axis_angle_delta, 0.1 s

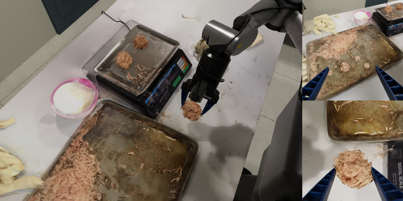R 325 -75 85, 0 42 -91, 100 1 0, 72. L 243 414 269, 75 -31 -58, -37 -93 1, 101. Camera 288 341 770, 24 -46 -86, -87 -48 2

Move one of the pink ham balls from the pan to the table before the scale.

right position: 0.0 0.0 0.0; rotation: 0.63 -0.52 -0.58 0.1; gripper: 6.9
